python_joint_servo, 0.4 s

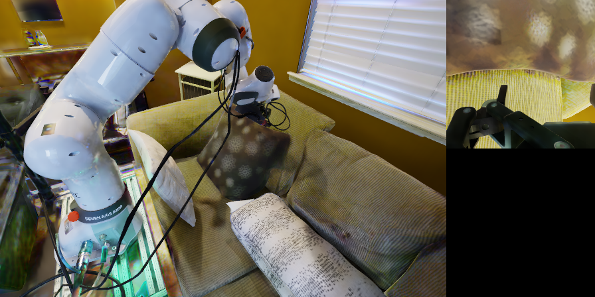R joints -5 48 33 -102 28 173 -44, 690 328 414, 32 54 -78, -55 78 31, 88. Camera 100 -475 919, 37 72 -59, 89 -46 0
arm.servo_j([-0.087, 0.832, 0.568, -1.786, 0.489, 3.013, -0.773])
arm.gripper.move(0.088)

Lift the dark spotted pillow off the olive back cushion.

arm.servo_j([0.086, 0.979, 0.462, -1.518, 0.453, 2.932, -0.643])
